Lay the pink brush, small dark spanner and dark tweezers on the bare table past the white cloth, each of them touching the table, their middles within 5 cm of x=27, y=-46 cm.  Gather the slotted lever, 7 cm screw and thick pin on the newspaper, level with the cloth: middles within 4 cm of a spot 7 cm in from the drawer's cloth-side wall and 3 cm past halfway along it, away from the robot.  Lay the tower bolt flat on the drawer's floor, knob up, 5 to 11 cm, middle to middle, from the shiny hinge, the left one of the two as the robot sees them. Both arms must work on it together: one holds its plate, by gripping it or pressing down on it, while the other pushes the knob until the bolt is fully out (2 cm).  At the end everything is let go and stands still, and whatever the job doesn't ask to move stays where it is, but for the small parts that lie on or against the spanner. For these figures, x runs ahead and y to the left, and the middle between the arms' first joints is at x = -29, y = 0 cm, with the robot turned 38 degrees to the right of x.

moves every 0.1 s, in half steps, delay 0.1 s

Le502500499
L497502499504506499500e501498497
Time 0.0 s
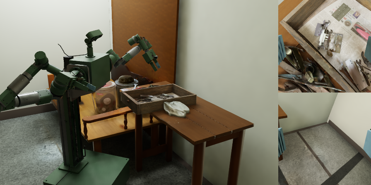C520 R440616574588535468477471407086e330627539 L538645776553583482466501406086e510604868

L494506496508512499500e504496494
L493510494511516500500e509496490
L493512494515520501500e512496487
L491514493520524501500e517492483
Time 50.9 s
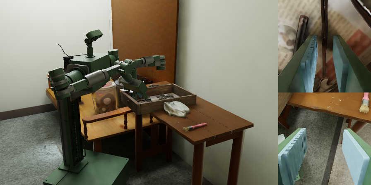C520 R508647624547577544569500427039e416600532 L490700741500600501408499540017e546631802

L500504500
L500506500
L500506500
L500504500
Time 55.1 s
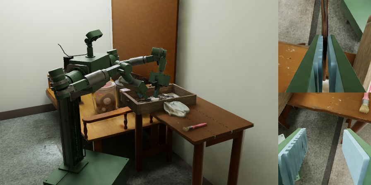C520 R508647624547577544569500427039e416600532 L530667670480594474438509578005e542613771

L621572411487500481496e482530432
L622568426489502476496e479530435
L619562442494504472496e477530436
L611554455496504472496e474528441
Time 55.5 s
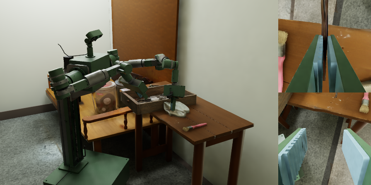C520 R508647624547577544569500427039e416600532 L554680653492594465441524577005e538618758

L603546467497504474496e475526449
L594534476499504475496e477522455
L577524485502504476496e479518461
L560516489501504480496e483516472
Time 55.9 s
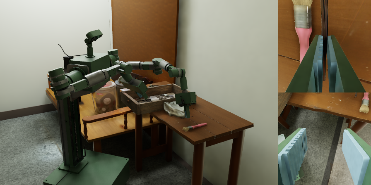C520 R508647624547577544569500427039e416600532 L580691645513592464452538579005e533624746

L542510493501502485496e489512481
L524506496501500491496e495506491
L508502499e499502496
hold
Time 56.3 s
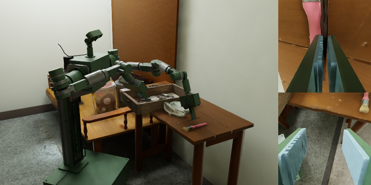C520 R508647624547577544569500427039e416600532 L588693644521591464456542580005e530626742

hold
hold
hold
L502512499
L502524499
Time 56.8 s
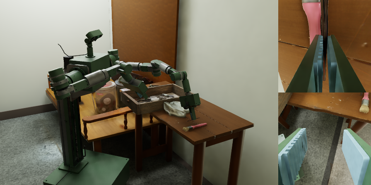C520 R508647624547577544569500427039e416600532 L588693644521591464457542580005e530627741

L500528500
L499528498
L499520498
L499512498
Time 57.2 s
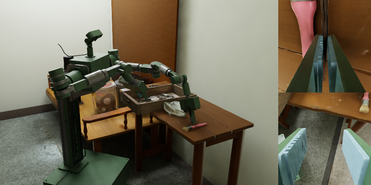C520 R508647624547577544569500427039e416600532 L588699643521591464456542580005e530630741

L500510500
L501506502500500500514
L500502500500500500508
hold
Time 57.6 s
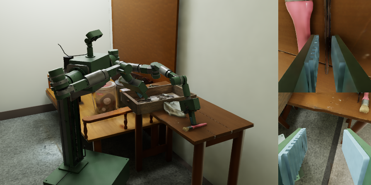C520 R508647624547577544569500427039e416600532 L588700643521591464456542580013e530631741

hold
hold
hold
hold
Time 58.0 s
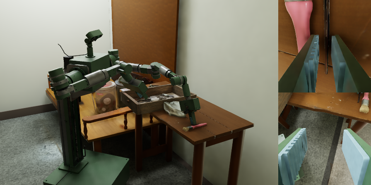C520 R508647624547577544569500427039e416600532 L588700643521591464456542580014e530631741

L500480500
L500460500
L494430513
L487402524
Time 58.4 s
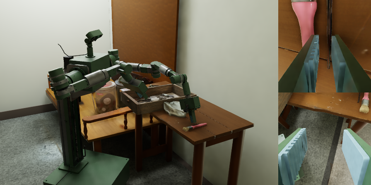C520 R508647624547577544569500427039e416600532 L587695643521591464457541580014e530628742

L489394528
L491394529
L489394528500500500505
L489394528500500500505
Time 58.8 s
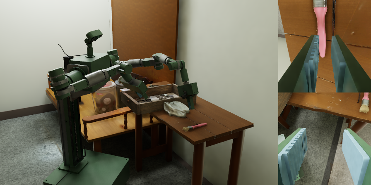C520 R508647624547577544569500427039e416600532 L584673649521591465457541580015e534614750

L493438515
L499484503
hold
hold
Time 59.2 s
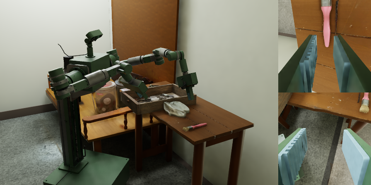C520 R508647624547577544569500427039e416600532 L583661651521591464457542580018e534607753

hold
L496502501e503500508
L482506504499500504500e507502512
L465514509501498508500e508502516
L449520512502496512500e510502522
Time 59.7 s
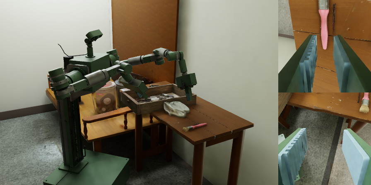C520 R508647624547577544569500427039e416600532 L580663652520591464456541580018e535607754

L432522518504496516500e512504527
L419524529506496517500e515504535
L409526537506494517500e517504541
L400526547507492519500e518506544
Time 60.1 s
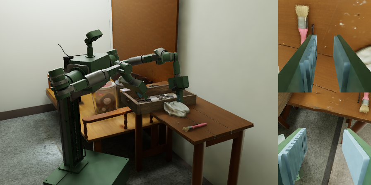C520 R508647624547577544569500427039e416600532 L564668657510594468448532579018e538608761

L392526561511492517500e517508547
L389524570512492517500e516508550
L389522581512492515500e515508552
L389520594513492512500e514510557
